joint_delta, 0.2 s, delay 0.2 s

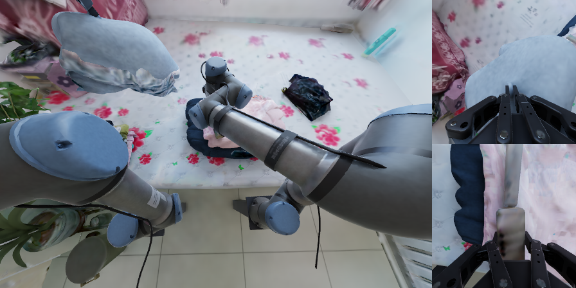R joints -50 -100 -100 -69 90 28, 499 -55 182, 0 -1 -100, 21 -98 1, 51. L joints -73 -108 -43 -98 85 58, 675 354 557, 37 2 -93, -62 -74 -27, 9. Camera 91 -26 761, 40 -5 -92, -5 -100 3

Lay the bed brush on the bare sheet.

R469598522383500468459 L500500500500500500491
